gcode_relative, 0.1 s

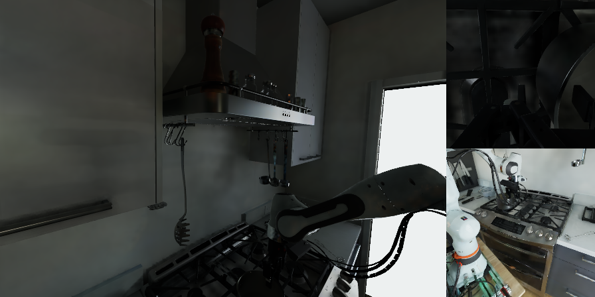R 478 218 131, -5 16 -98, -31 93 17, 55. Camera -6 688 703, 89 -45 -9, -45 -89 2

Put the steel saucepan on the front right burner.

G91 G1 X0.0 Y0.0 Z0.0 A0.0 B0.0 C0.0 S55.4
